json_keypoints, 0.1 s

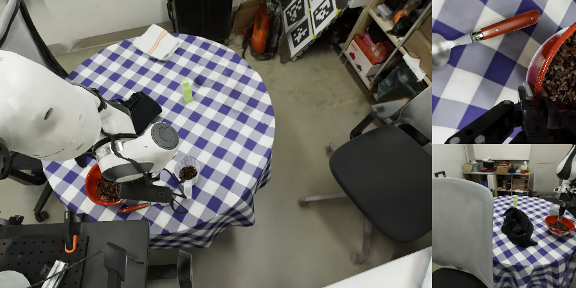R 323 -258 78, 3 44 -90, 4 90 44, 7. Camera 11 -503 921, 46 -2 -89, -5 -100 0
{"arm": {"points": [320.5, -310.5, 185.6, 323.0, -270.2, 71.9, 324.0, -245.9, 83.7]}}

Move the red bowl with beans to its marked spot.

{"arm": {"points": [320.6, -310.1, 184.9, 323.1, -266.8, 72.6, 324.0, -248.8, 81.3]}}
